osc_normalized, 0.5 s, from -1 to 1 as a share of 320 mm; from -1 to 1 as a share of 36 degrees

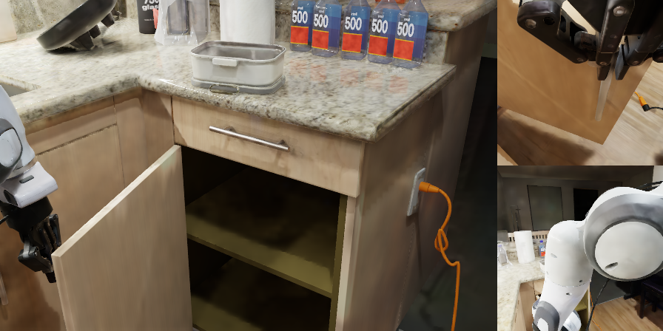R 432 326 -240, 11 -16 -98, -84 -55 0, 14. Camera -39 -345 328, 78 46 -43, 51 -86 0

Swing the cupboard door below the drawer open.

[-0.003, 0.000, -0.006, -0.005, 0.000, 0.001, 0.31]
